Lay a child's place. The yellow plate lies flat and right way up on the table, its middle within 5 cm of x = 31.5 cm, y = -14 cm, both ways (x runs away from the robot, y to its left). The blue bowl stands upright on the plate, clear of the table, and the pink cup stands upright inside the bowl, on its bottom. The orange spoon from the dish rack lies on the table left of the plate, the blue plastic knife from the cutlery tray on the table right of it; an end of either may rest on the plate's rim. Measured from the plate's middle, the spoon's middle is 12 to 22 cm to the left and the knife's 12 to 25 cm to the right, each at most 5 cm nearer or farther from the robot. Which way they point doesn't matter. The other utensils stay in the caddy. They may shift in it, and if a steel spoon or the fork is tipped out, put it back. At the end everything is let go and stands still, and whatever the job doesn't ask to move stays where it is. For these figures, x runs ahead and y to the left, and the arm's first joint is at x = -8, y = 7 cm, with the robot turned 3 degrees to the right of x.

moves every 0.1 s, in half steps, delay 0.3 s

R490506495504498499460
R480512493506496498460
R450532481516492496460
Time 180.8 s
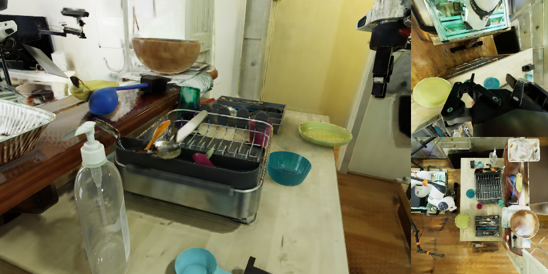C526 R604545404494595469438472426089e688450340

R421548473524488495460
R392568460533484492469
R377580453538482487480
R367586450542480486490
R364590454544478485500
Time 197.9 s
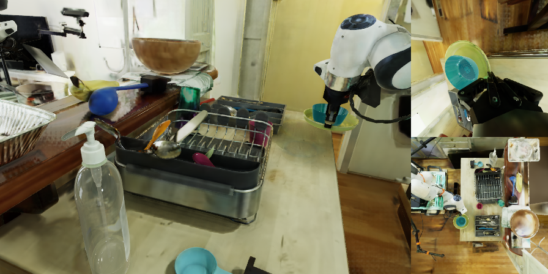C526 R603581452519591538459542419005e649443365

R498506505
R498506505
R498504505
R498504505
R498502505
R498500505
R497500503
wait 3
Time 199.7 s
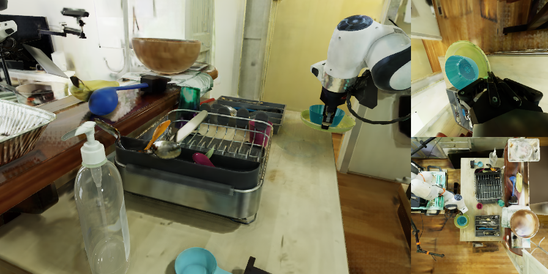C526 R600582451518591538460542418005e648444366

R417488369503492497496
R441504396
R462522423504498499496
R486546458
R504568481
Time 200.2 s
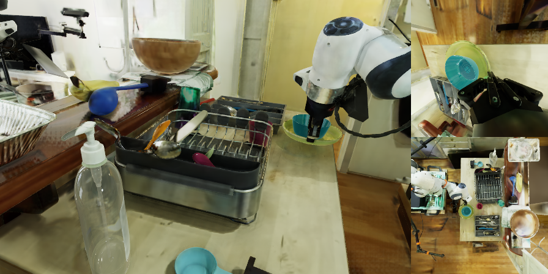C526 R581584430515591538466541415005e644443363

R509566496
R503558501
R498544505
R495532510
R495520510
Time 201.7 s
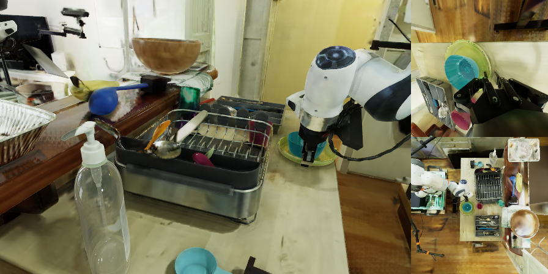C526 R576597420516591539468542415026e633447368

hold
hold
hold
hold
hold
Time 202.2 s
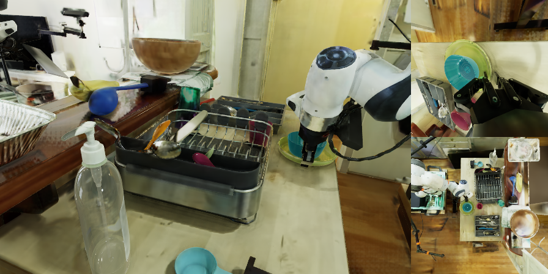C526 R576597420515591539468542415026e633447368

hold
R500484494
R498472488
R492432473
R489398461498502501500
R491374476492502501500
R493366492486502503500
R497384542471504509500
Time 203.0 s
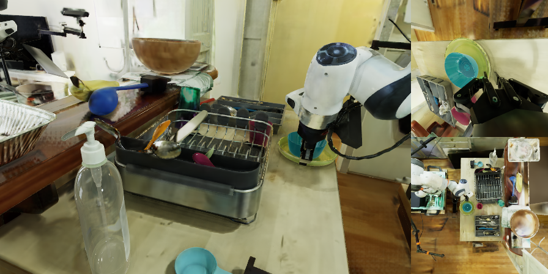C526 R574596419514591539467542415026e633446367

R494404586460508513500
R485430623451508517500
R472450644446508516500
R451474639448508516505
R429494632450506515505
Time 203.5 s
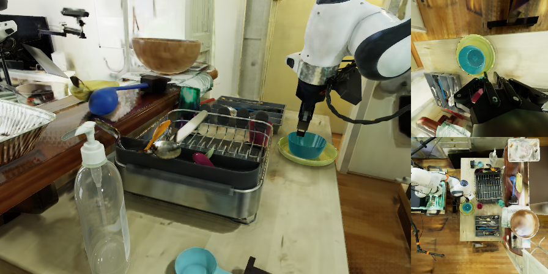C526 R569573425508596527460528413026e647443359

R410512616456504513500
R399522605459504511500
R411526579468502510500
R424522559473500508500
R448516531481498505500
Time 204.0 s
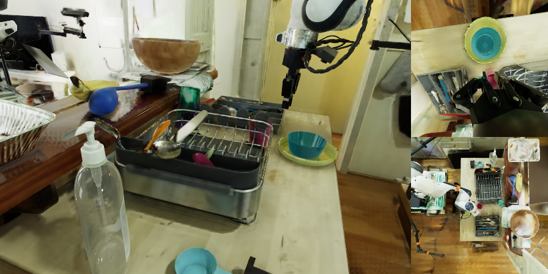C526 R564565449497600502452501412031e639445369

R466508511486496503500
R477502496488494502500
R483500489491494504500
R484500487491496504500
R486502486491496504500
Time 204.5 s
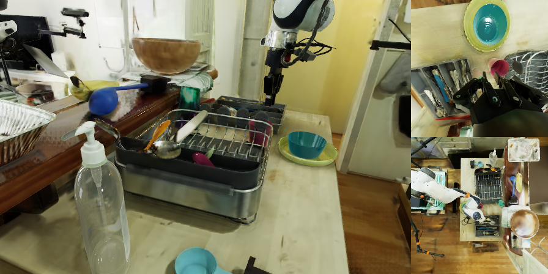C526 R554568462494599491449489415031e626453381

R489502489493496503500
R493504494
R497504499
hold
hold
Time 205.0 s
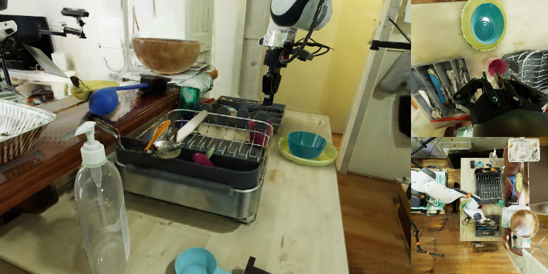C526 R552568460492599487451485414031e625454382

hold
hold
hold
hold
hold
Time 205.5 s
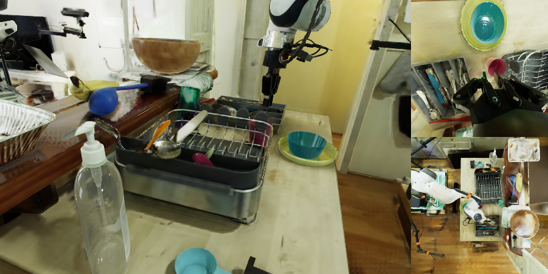C526 R552568460492599486451484414031e625454383

hold
hold
hold
hold
R500510496
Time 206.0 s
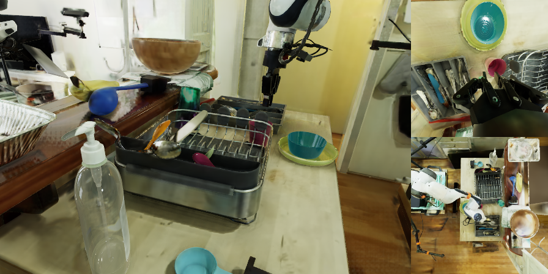C526 R552568460492599486451484414031e624454383

R500520494
R498544488
R497568486
R495580487
R493584492
R492574495
R490560497
R490538502505500502470
R493522503505500502470
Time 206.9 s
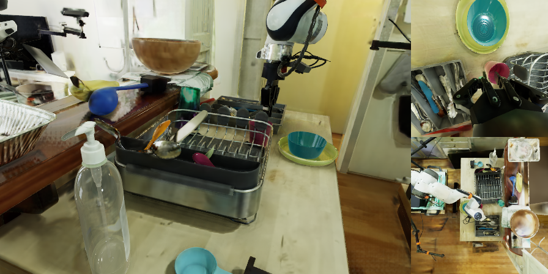C526 R552577457493599484451483415031e622456384

R493510503506500504473
R493506505506500504483
R493506503506500504494
R494506502
R496506500
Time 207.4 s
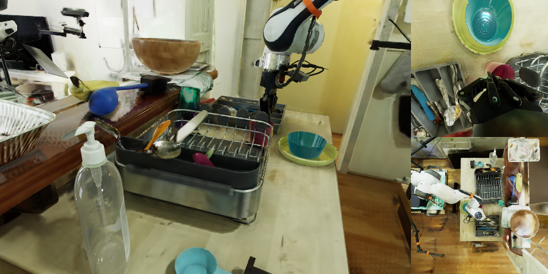C526 R552584457494599484451483414005e619458385

R499506498
R501506497
R503504497
R503504497
R503504497
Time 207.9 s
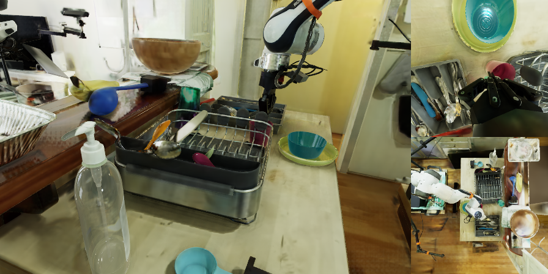C526 R551584457493599487451485414004e619458385

R504494500
R507484502
R511454506
R515424511
R521396516
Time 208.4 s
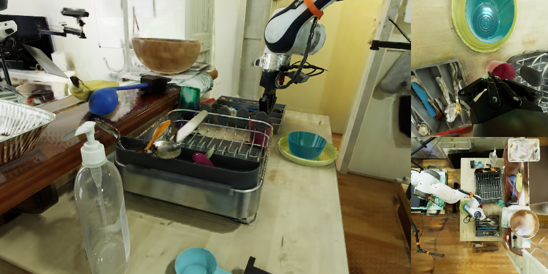C526 R551584457492599487451485414004e620457385

R526376518
R528386517
R527406515498498494497
R523438510497498493497
R520462507496498491497
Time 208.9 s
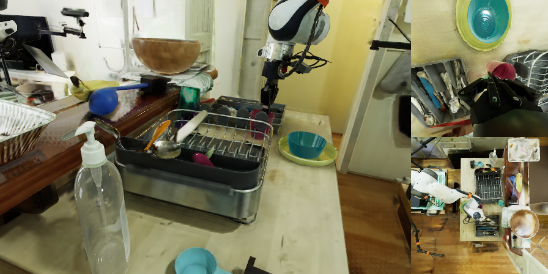C526 R551574459489599488451484414004e624455383

R518474508498498490497
R516478509498498490497
R514478509499500492497
R514478509499500492497
R512480508499500492497
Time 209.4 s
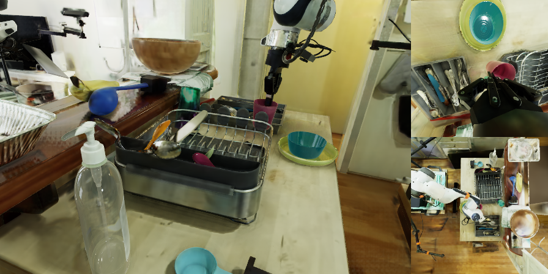C526 R553567459489598487451483414004e627453381

R508486503498502494497
R504492499
R500500496
R499502496
R499504496
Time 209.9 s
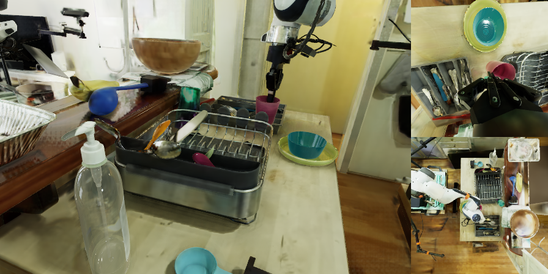C526 R555565461492599487452484414004e627453381

R499504496
hold
hold
hold
hold
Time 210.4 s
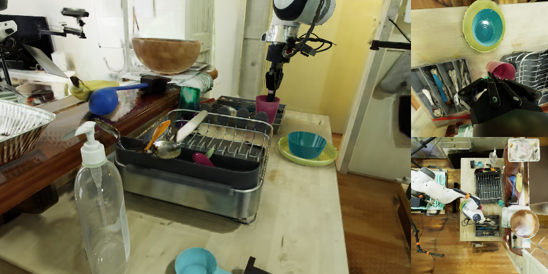C526 R554564460492599486451484414004e627453381

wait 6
R513500495
R528500489501498502497
R570498471501496502497
R608494456503492501497
R642488439503490503497
R661484427504490505497
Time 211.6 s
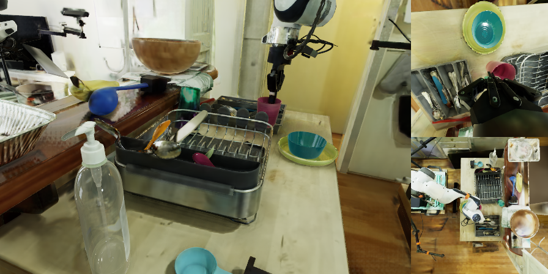C526 R557566460493599485450484415004e628452380

R641504431503490507497
R614526439503492507497
R569556456505494507497
R536578476506494504497
R515572488506496504497
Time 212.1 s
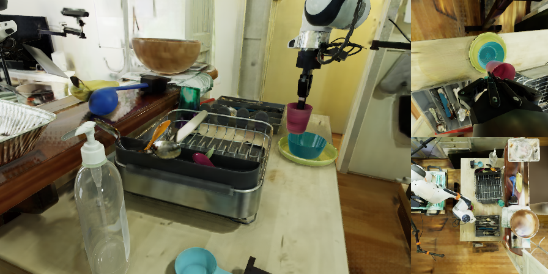C526 R580567451495599484453484413004e640446373

R504560499504496505497
R495544504502498506497
R490532506500498506497
R488520507500498506497
R485510506500498506497
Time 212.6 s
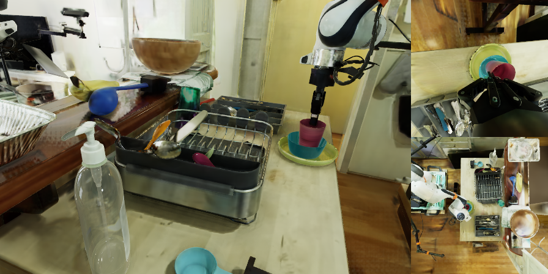C526 R588579446496599486454485412004e642445372

R485504506503500507522
R485500506503500507522
R485500506501500508521
R486502503500500506510
R491502504
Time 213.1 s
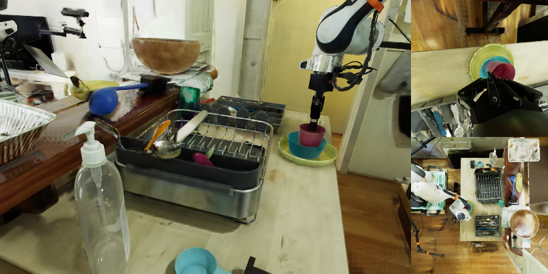C526 R588582446496599486455485412010e640446374

R495502504
R500502504
R501502504
R503502503
hold
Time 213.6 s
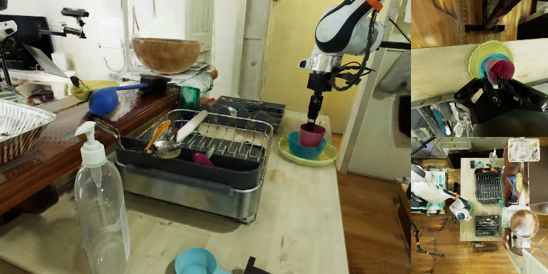C526 R586582447493599486455484412026e640446374

hold
hold
hold
hold
hold
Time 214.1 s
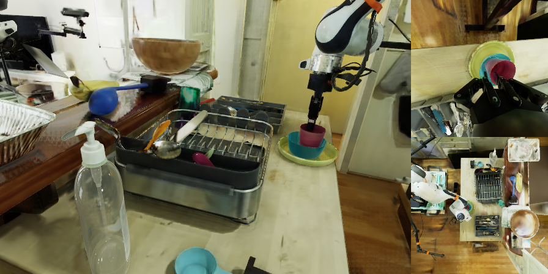C526 R587582447493599486455484412026e640446374

R499484503
R499470503
R501426504
R504386500
R497348486
R490324474
R461338444
R437362419500502494500
R410402395499502492500
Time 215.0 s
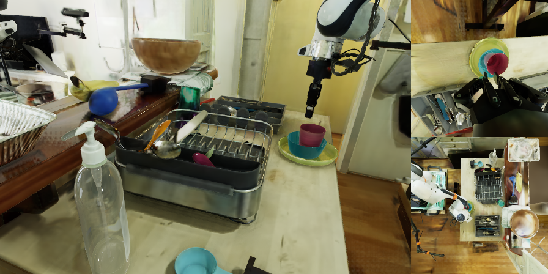C526 R583569449491599486456484412026e644445370

R395432384501502491500
R389452384500502489500
R390458386498502490500
R389458389498502490500
R386456394499504492500
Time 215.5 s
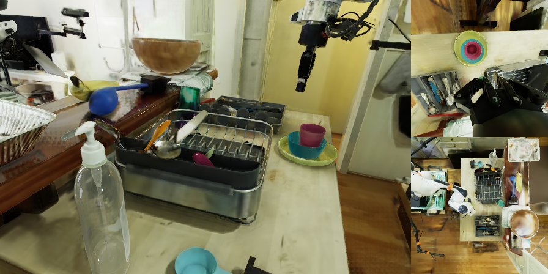C526 R566548434489598486457483411026e651443361

R382458393497504493500
R378460395497504493500
R376462395496504491500
R372464395496506491500
R369468398497502493500
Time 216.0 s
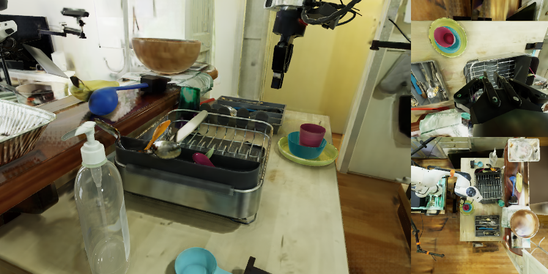C526 R542540413490599488458484411026e646443359

R365472400499496492500
R363480405503486492519
R360486410510478492519
R357498418517464494517
R353506424524456495506
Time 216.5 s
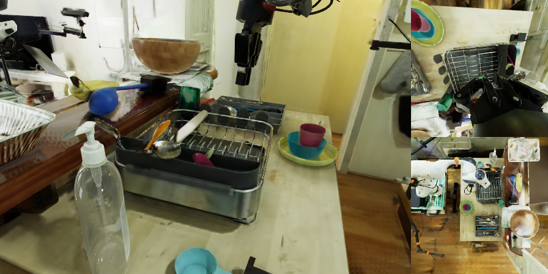C526 R517534392489598487461483410027e635445360

R361512434526452496500
R369516443526448496500
R401512465522458496500
R427508483518470495500
R460500502513482495500
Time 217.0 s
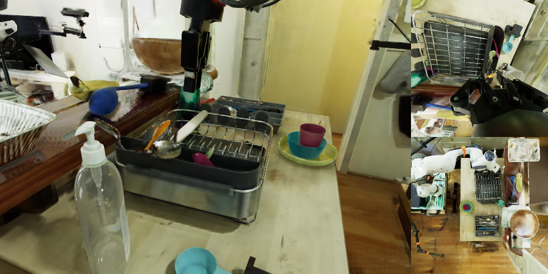C526 R490534373489599493485491402044e617452362

R483494511510490494500
R497492514510496492500
R505492513510498492500
R508494510510498492500
R508496510510498494500
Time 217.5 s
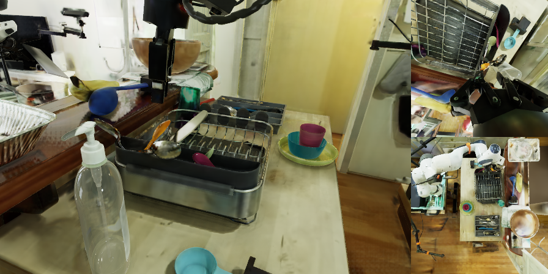C526 R478536368488599496501496400044e606460362

R507496506509500495500
R503498503505500496500
hold
hold
hold
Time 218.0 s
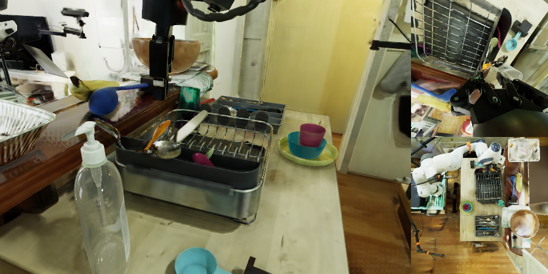C526 R478535369491600499503499400044e605460362

hold
hold
hold
hold
hold
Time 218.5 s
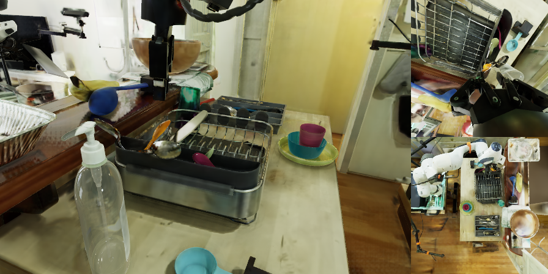C526 R478535370492600500502500400044e604461362

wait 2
R503514501
R504528500
R506552500
R506572500
R500580500
R496580501
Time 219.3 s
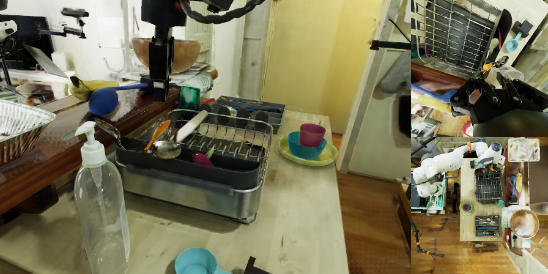C526 R479537370493600500502500400044e604461362

R494568502
R494558500502500506500
R496536500502500506500
R496520500500500506500
R498508501500502506460
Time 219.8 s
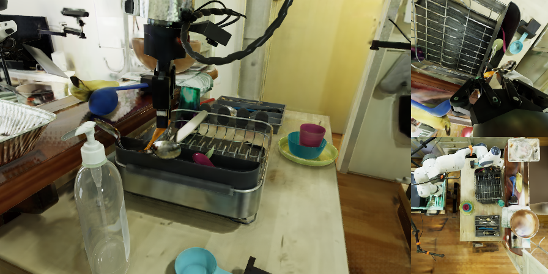C526 R479550369494600499502499400044e602463362

R498504501500502506460
R498504501500500506460
R498504501500500506469
R500502500500500506469
R500500500500500504469
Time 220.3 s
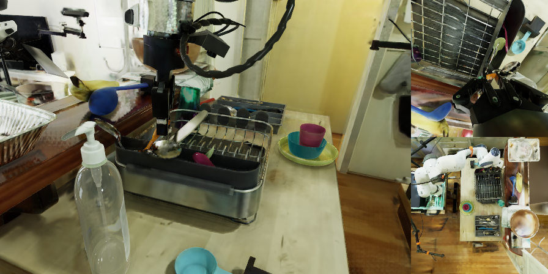C526 R479553369494600500502500400031e601463362

hold
R502496499
R502496499
R500496500
R504492505496496500490
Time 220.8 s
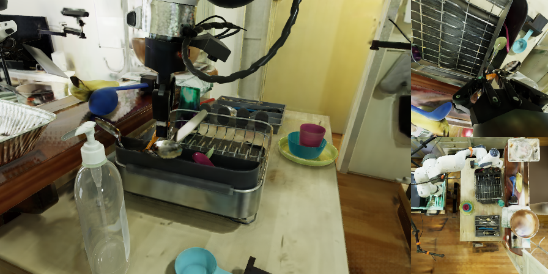C526 R479554370492600500502500400031e602463362

R505490509494494500490
R511484513489492500490
R517480515487490501490
R521478516489490498490
R527476515490492497490
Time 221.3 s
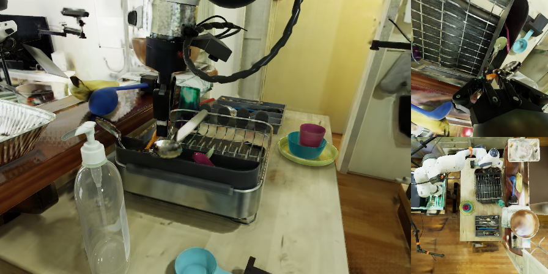C526 R479553370491600500502500400031e603462362

R532476516492494497490
R536476516492494497490
R543470516494496496490
R547466516494496496490
R556456511494496496490
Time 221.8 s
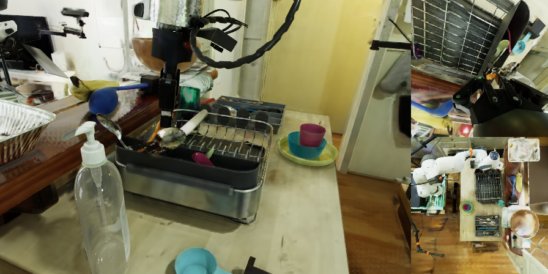C526 R480550373489599496506496400031e605460364

R563448508493496494490
R574434504495496493490
R584426500495496493490
R593418496495496493490
R599414494493496494490
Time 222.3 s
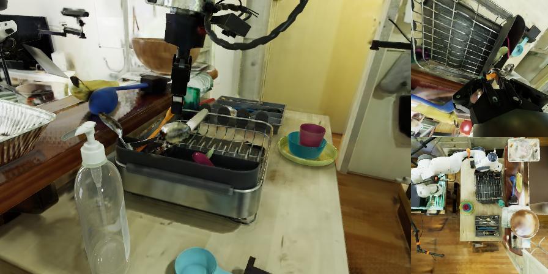C526 R486543377488599495506496400031e611456363

R606406491493494494490
R612398491493494494490
R599414490493494494490
R582434490493496494490
R556466489493496494490
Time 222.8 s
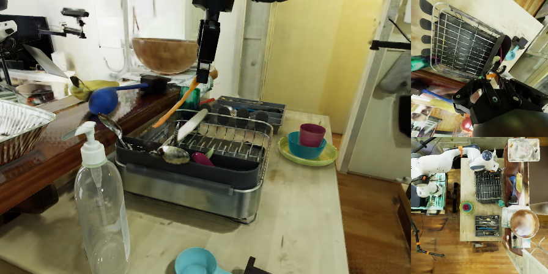C526 R498528378488599496505496400031e624449360

R536490488493494492490
R522502490493494492490
R514506492493494492490
R512504491493494492490
R510500492493494494490
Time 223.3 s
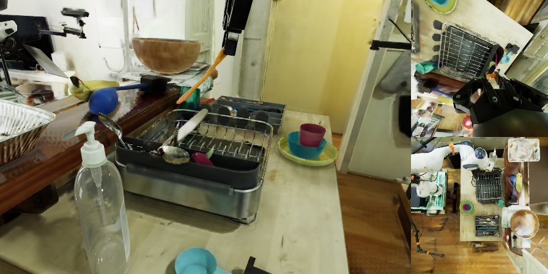C526 R509516378488599496505497400031e635445357

R507498495494496496490
R501496497
R497496499
R495496498
R495498498
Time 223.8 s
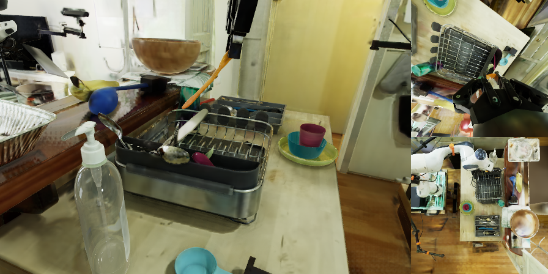C526 R511518377490599494507494400031e635445357

R493500498
R496502500
R496502500
R496504501
hold
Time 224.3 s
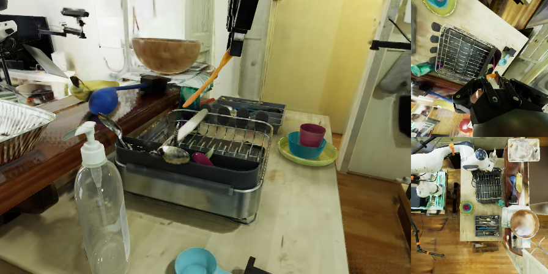C526 R511517377491599493508493401031e635445357

hold
hold
hold
hold
hold
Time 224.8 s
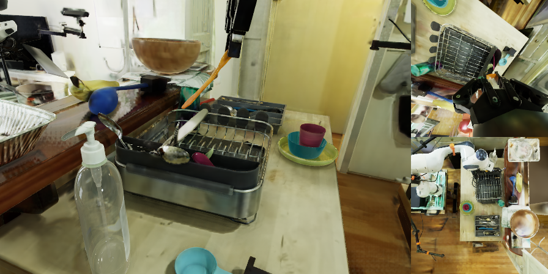C526 R510517377491599492508493401031e634445358

R509502501504512499490
R516504502506524498490
R534512506512550498490
R553518510520572497490
R569522512526586496490
R575522512530592499490
R578522513531594503490
R579524517532596505490
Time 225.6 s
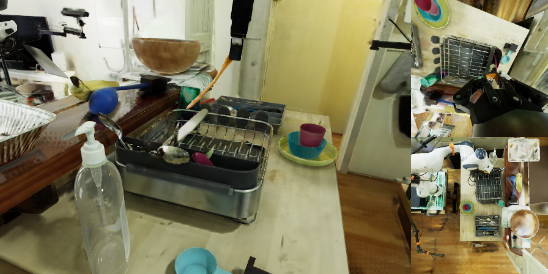C526 R513519377494600497483496402031e636445357

R587528520532596505490
R594532522531596503490
R617540526529596504490
R639544528529596504490
R663554529527596504490
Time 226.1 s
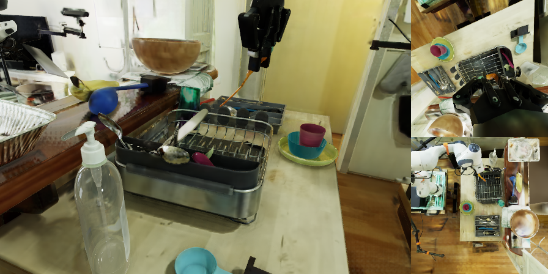C526 R525523378501599515430511429031e644443352

R679560532529596504490
R672578530529586504490
R659596529529576504490
R624614523527556504490
R589628519526540507490
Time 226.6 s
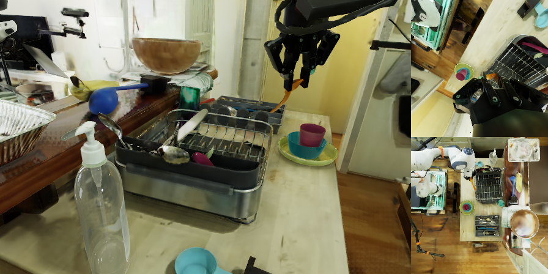C526 R547533381514596523403518484031e653442348

R553638516524522506490
R531642514521510505490
R515648511519502504490
R506652510516498502490
R500640506512498504490
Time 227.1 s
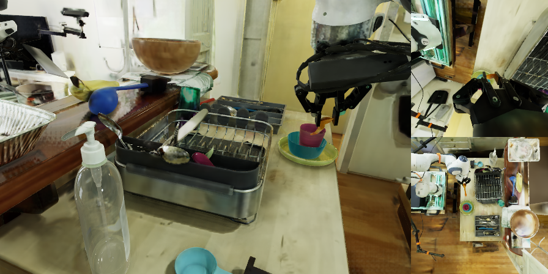C526 R566554383523593529403519518031e657443344

R499628503510496503490
R496604495505496502490
R495586491
R495572487
R492566486
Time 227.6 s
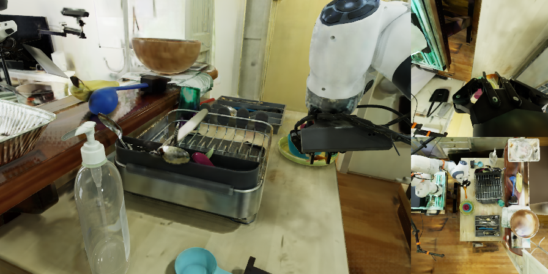C526 R568578385524590537404518520031e644443350

R492564484502498506490
R490568480500498506490
R490568480
R492566479
R492550484497496503490
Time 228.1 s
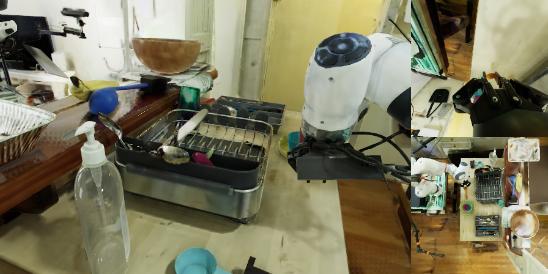C526 R567589383524589539404518520031e635445355

R492536486497496503490
R492524490497496503515
R493516492498496505515
R495514493498496505515
R498512494500496504509
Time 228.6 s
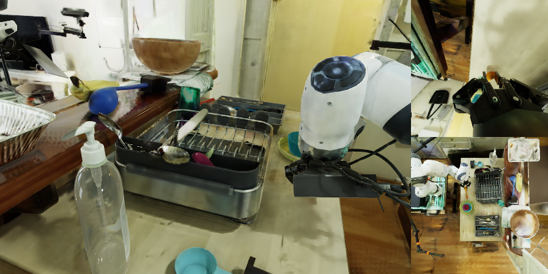C526 R567596381525589539404518521031e628447360

R501510497
R504506499
R506504500
R506500498
R504498499
